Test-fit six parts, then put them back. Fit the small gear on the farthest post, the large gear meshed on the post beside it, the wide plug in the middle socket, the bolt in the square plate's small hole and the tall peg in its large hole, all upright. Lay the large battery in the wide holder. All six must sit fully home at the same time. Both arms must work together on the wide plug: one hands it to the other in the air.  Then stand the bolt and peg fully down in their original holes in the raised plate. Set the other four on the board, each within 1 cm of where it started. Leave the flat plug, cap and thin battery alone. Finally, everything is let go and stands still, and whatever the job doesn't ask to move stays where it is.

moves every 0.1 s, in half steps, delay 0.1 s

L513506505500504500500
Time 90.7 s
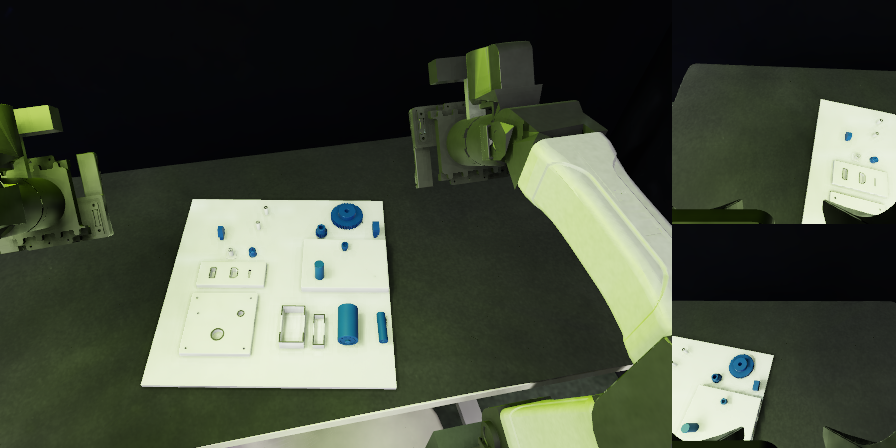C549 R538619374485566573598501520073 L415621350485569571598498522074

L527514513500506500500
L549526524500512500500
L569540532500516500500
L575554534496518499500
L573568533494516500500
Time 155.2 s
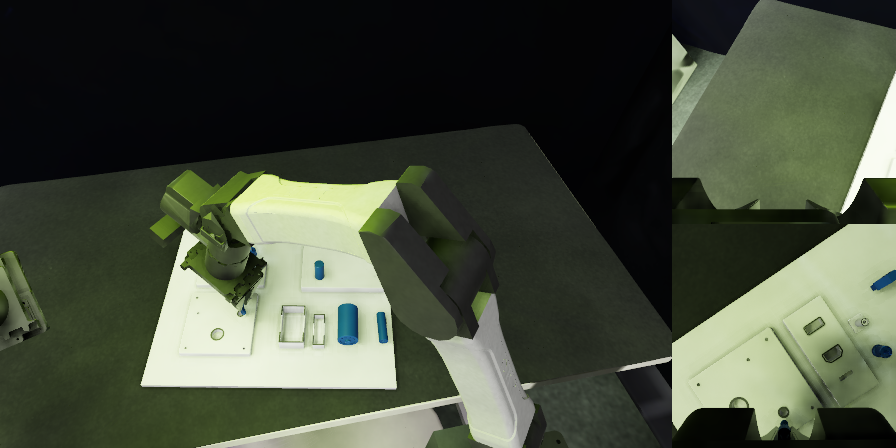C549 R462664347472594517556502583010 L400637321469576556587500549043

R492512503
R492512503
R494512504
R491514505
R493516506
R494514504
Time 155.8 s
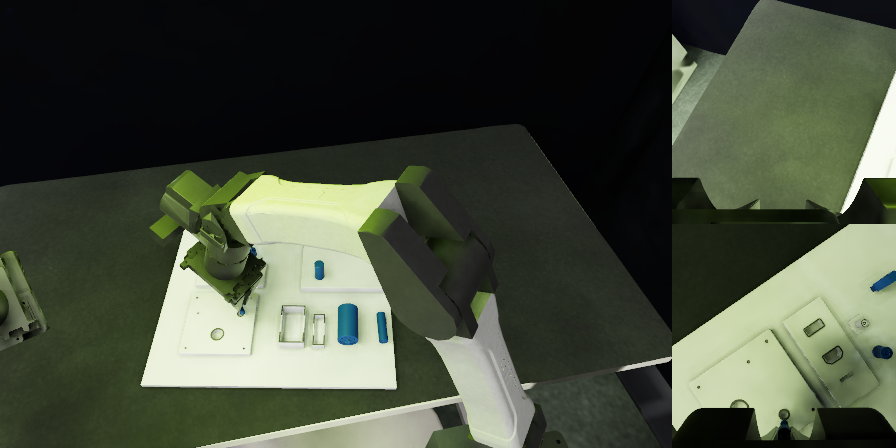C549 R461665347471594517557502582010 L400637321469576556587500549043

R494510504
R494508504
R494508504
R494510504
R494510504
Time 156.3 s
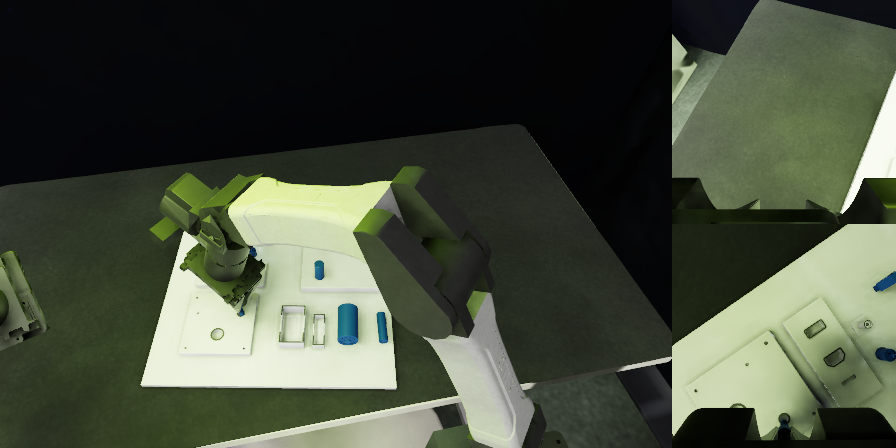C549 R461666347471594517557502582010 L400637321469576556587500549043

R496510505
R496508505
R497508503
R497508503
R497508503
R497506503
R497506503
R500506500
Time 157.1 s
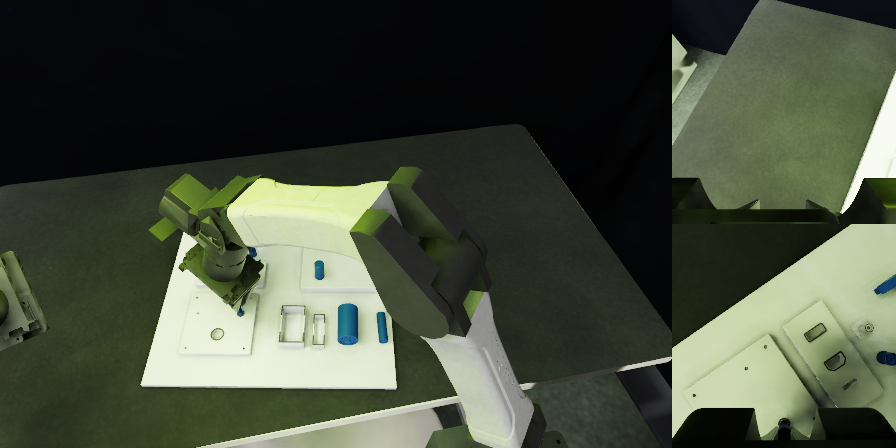C549 R460667348472594517557502582010 L400637321469576556587500549043

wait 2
R503498499504500506491
R503498499508500512491
R505500498512500518491
R505500498513500520491
R505500498513500520491
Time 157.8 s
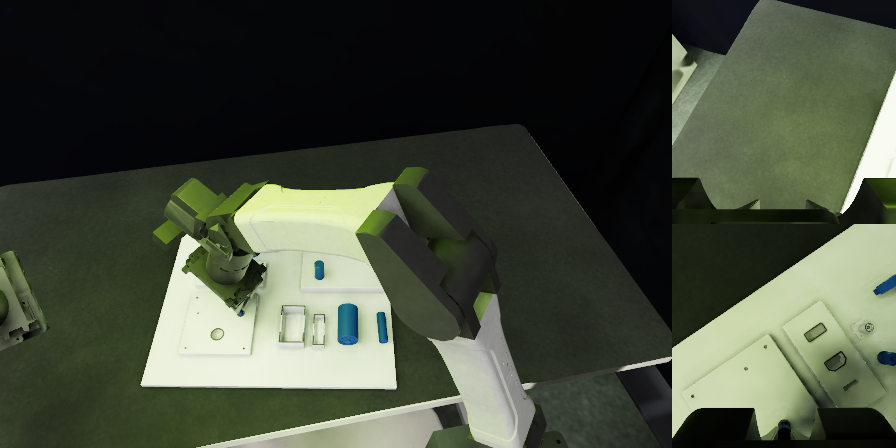C549 R460667347465591521557503582010 L400637321469576556587500549043

R505502498512500518491
R503504497507500514491
R503504499505500509491
R503504499504500506491
R503504499
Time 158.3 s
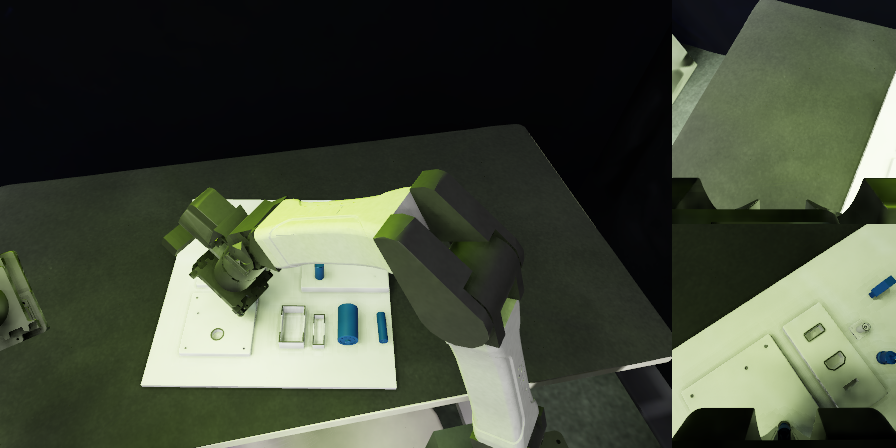C549 R461668347459588525557503582010 L400637321469576556587500549043

R503502499
R503502499
R503502499
R503502499
R503502499
R503502499
R505488498501500503521 L502500501500500500490
R505472498501500503521 L500500500500500500490
R506454496501500503520
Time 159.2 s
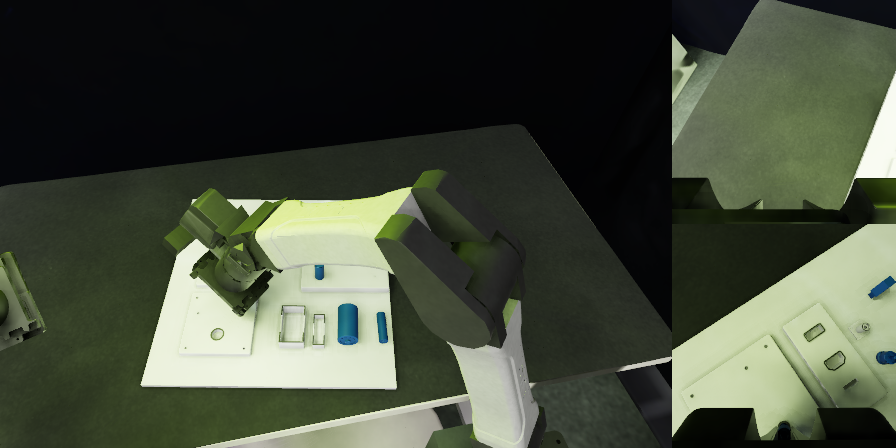C549 R461668347459588525557503582030 L400637321469576556587500549027

R509436495 L500500500500500500506
R509422495
R509410493
R524420499504504506500 L516502509500506500500
R538434502505508504500 L531506514498510499500
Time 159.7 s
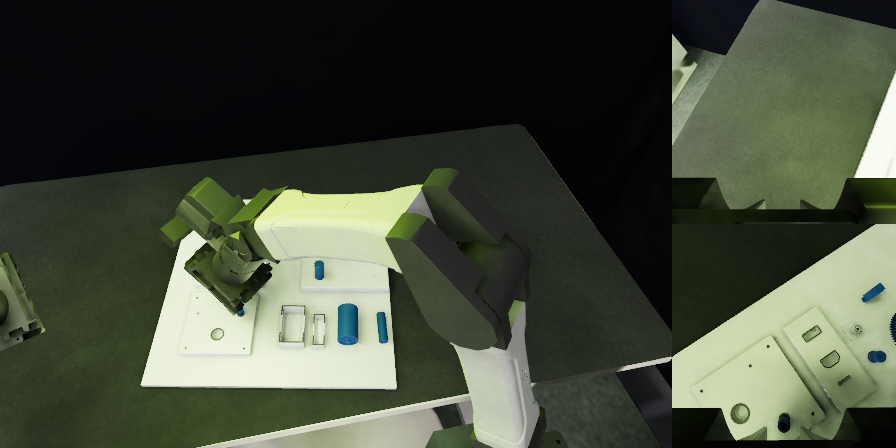C549 R461663347460588525557503582030 L400637321469576556587500549032

R564448508505514504500 L554510526497518501500
R585458514506520502500 L570514534496522500500
R601464521504524501500 L576516537496522500500
R600462525507526503500 L576514537496520500500
R596460523507526503500 L571514537497518501500
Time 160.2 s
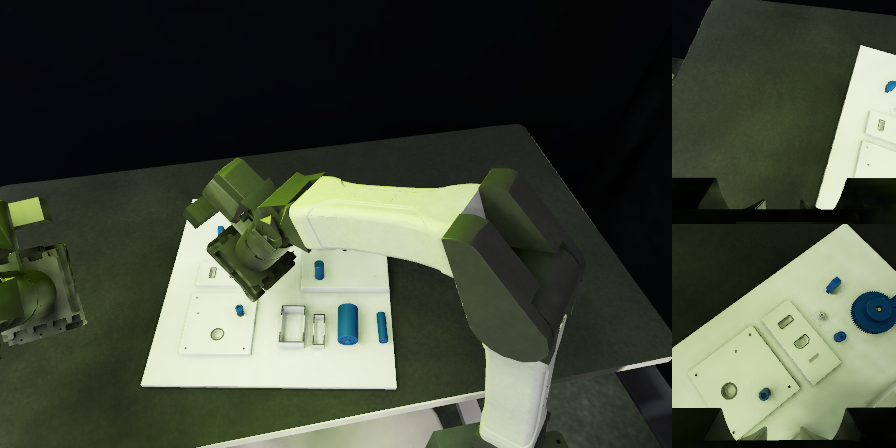C549 R473655350460586530565503576030 L415639328480578559595501531032

R593462520509526504500 L573512538498516499500
R571468516507520503500 L552506532500510500500
R574472514508520501500 L553504534500510500500
R578472514506522500500 L558500538502514501500
R593472516506524500500 L572498546502518501500
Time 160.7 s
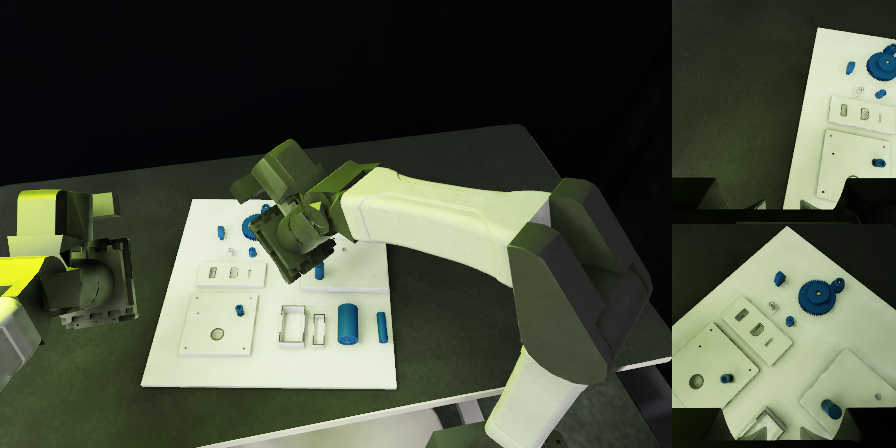C549 R486651354463585538574502567030 L428644333488582556598503517032

R579472512506522500500 L560488543504516500500
R580472510506522500500 L558482549507514499500
R581476507506520500500 L563482553509516499500
R592478507504522500500 L575486556507520499500
R582480505504520500500 L565488547505516498500
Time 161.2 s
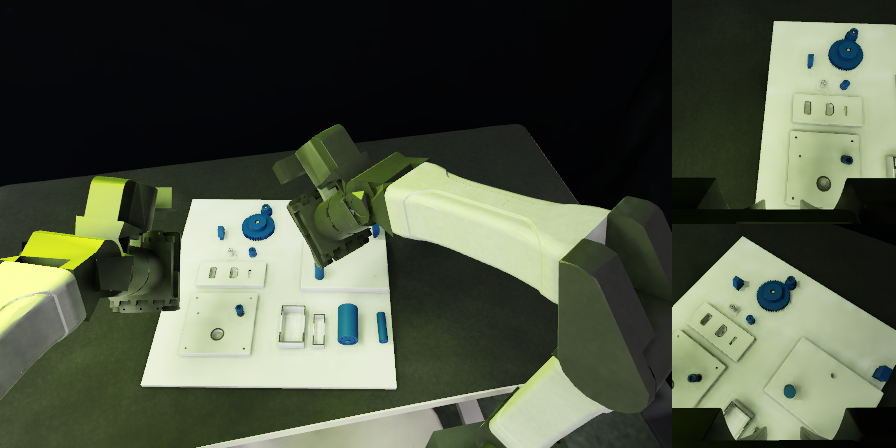C549 R499646359467582547583501556030 L442647339496583555600504501032

R578478505504520500500 L563486547506516496500
R578480503504518500500 L569486549506518496500
R589482503503520499500 L584488553504522495500
R580484500503518497500 L577488546504520495500
R576484498503516497500 L575490545504520495500
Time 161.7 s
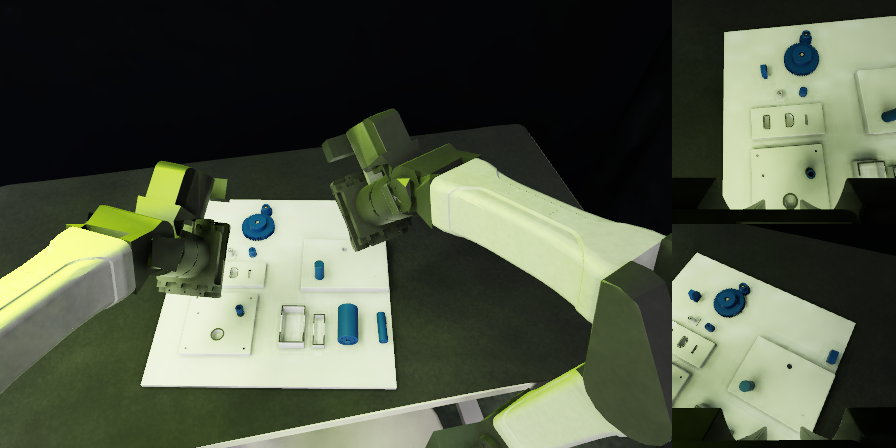C549 R513642364474580554591501542030 L455649346503585553599504488032

R579484497503516499500 L575490545504522495500
R587482498503518499500 L588492550501526496500
R577484496503516499500 L576490541502524494500
R569486493503512499500 L576490541502524494500
R567490494503512499500 L579492540501526496500
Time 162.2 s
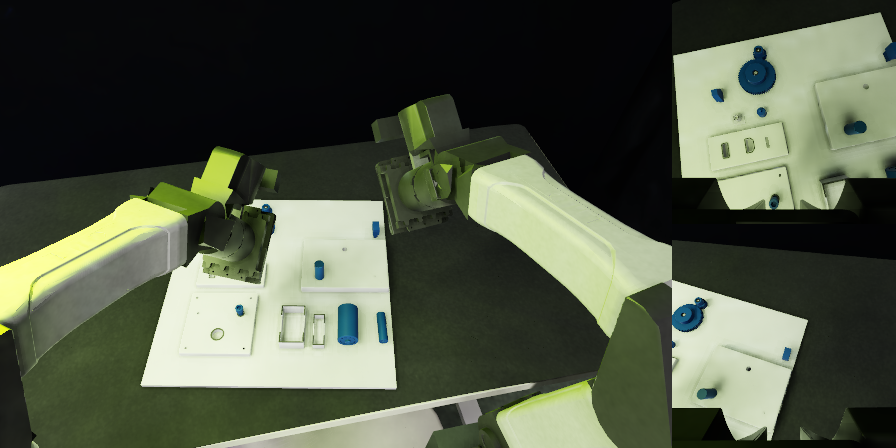C549 R526638368481578560596501530030 L467651352510585551597503476032

R573492495503514499500 L589496546500530496500
R563494493503512499500 L577498535499526497500
R546496488503506499500 L574500530499526497500
R534498485500504500500 L575498532499528497500
R533498487502504501500 L588500537497532497500
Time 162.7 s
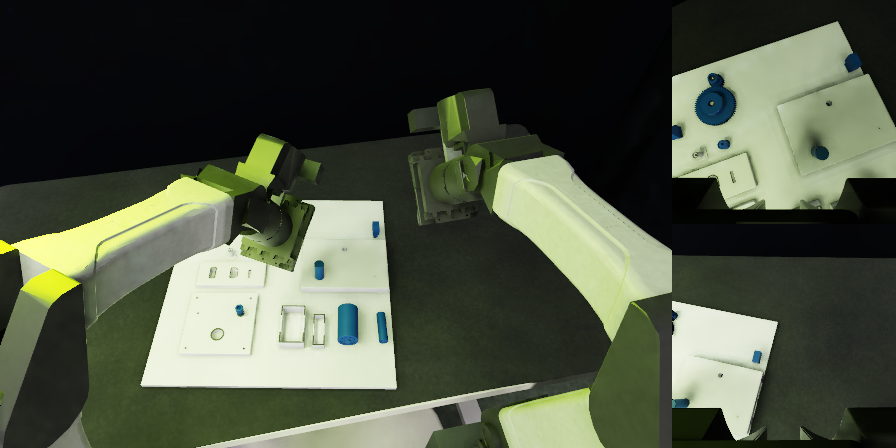C549 R536637370486577562598501521030 L481652360518586549593502462032

R527498487 L582500533494530498500
R517498485 L567502520494526500500
R507496483 L539522505494518500500
R506496485 L519538497496512500500
R506496485 L509544493496508500500
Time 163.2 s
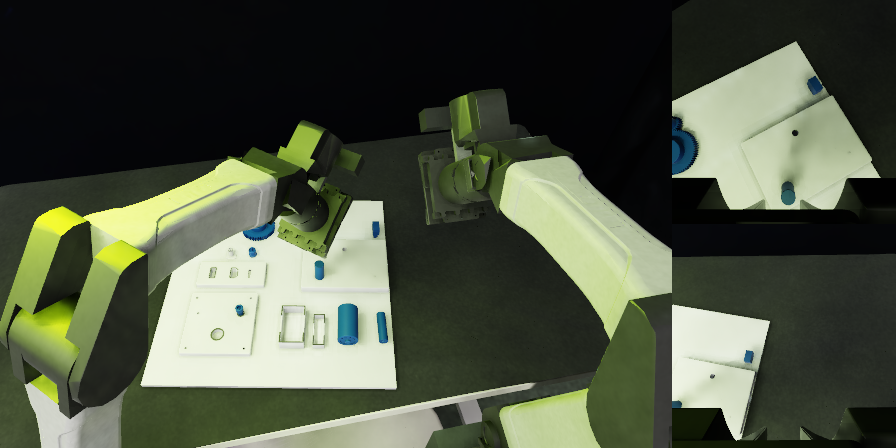C549 R539638370487577563598501519030 L492654366525586545587501451032

R506496490 L507550494496506500500
R505498493 L510546497
R501502496 L511540500
R501504496 L510532502
L510524502
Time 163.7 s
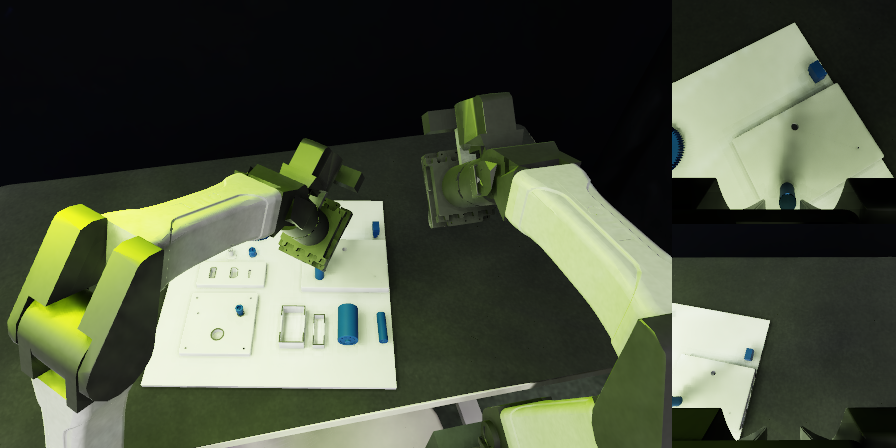C549 R540637368487576564598501519030 L492662365524587543587500450032

L510524502
L511526500
L509528499
L508530497
L508522497
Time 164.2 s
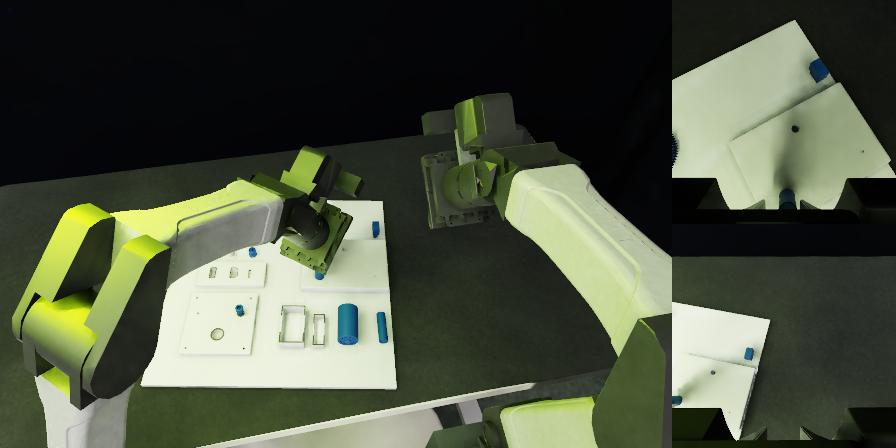C549 R540637368487576564598501519030 L492665365525586544587500450032

L508516497
L508512497
L508510497
L506512496
L506512496
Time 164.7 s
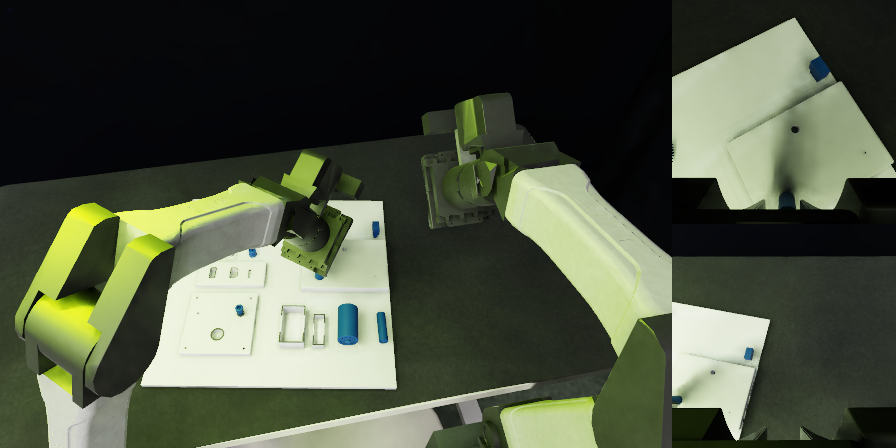C549 R540637368487576563598501519030 L493666366525586544586500450032

L504510495
L503504497
hold
hold
hold
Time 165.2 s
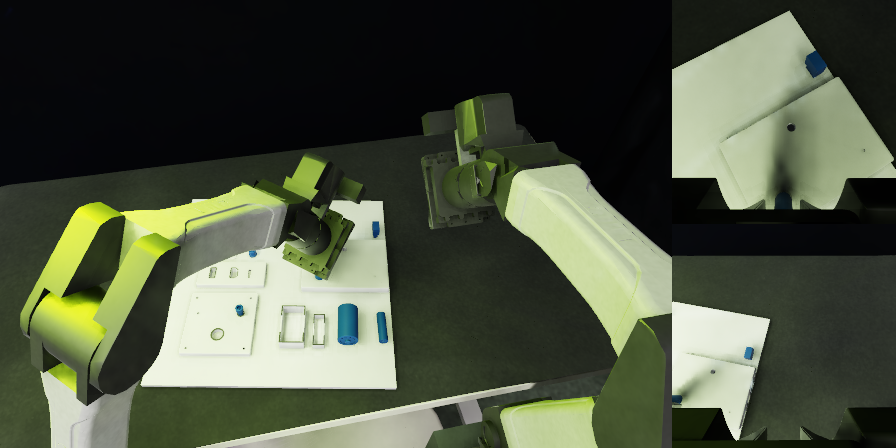C549 R540637368487576563598501519030 L493667365526587542586500448032

hold
L500496500502500501469
L500494500502500501469
L500494500502500501481
L500492500502498501487
L499470502500498500487
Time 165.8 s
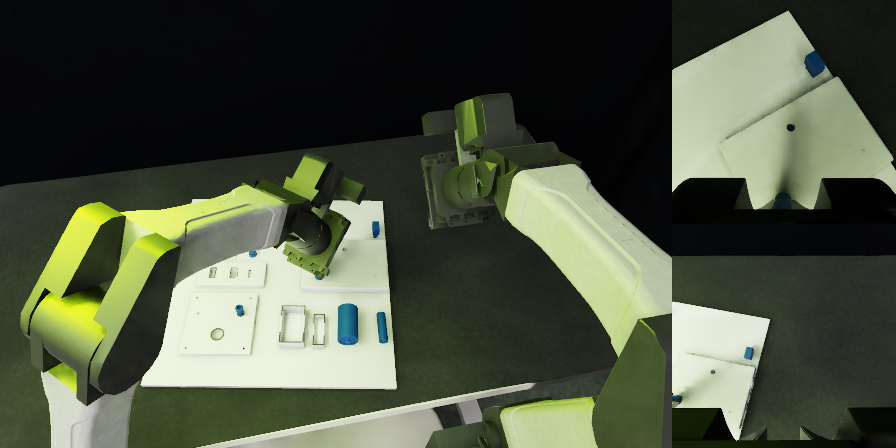C549 R540637368487576563598501519030 L493667365526587542586500448014

L500448500500498500487
L500426500
L500412500
L500424500
L498436499
L483450484
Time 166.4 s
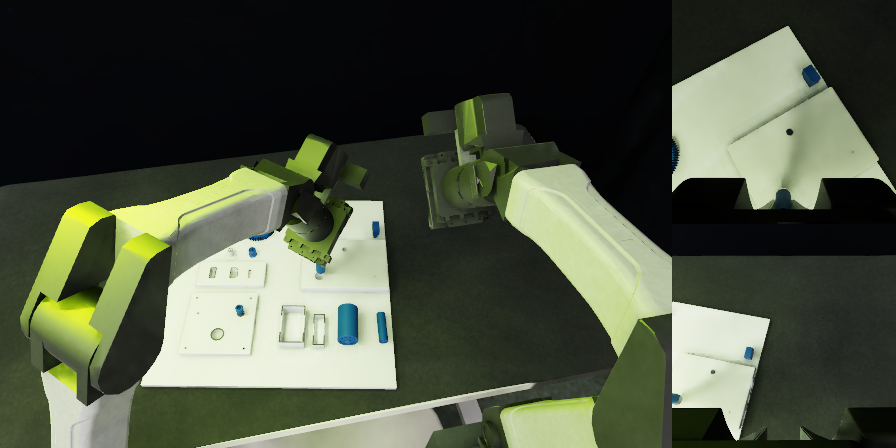C549 R540637368487576563598501519030 L494660366525587541586500448014

L471456476501494498490
L448456462500490500490
L429460450497486501490
L418468446495484502490
L412474445495482502490
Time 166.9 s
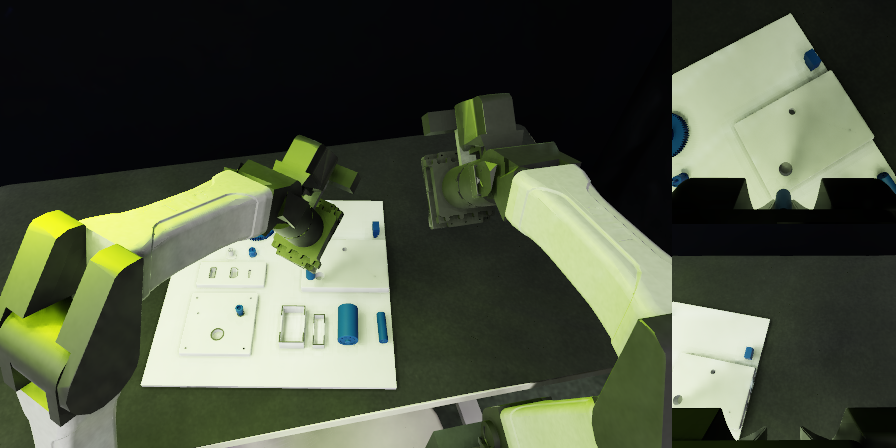C549 R540637368487576563598501519030 L486657358523589540587500450014

L414476446495480502490
L415478442493480501490
L437478458496484500490
L437478458496484500490
L435482453496484500490
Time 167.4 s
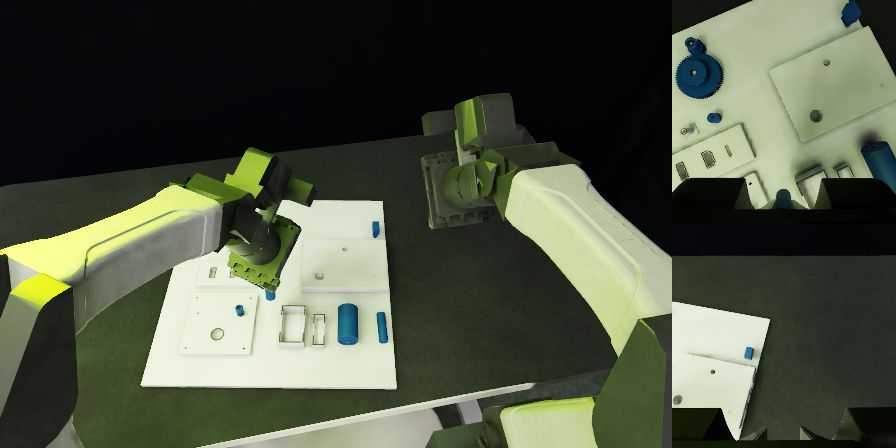C549 R540637368487576563598501519030 L473656350518591537591500458014

L422484441493482501490
L436482451496484500490
L439482452496484500490
L439486452496486500490
L433490445493486501490
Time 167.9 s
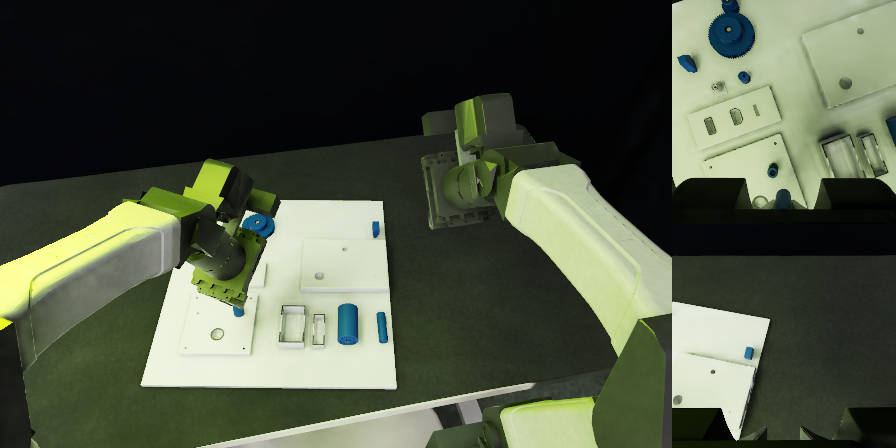C549 R540637368487576563598501519030 L461656341513593535594500465014

L444490456495488502490
L457496463497492501490
L467504470498494499490
L474504474
L484506491
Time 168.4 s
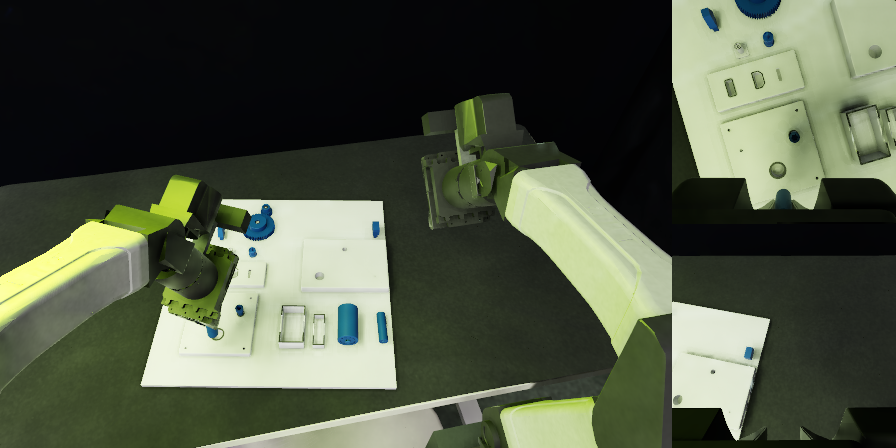C549 R540637368487576563598501519030 L453658334510595531596499471014

L493504506
L499504513507498499490
L499506513505498498490
L499510513
L500514511
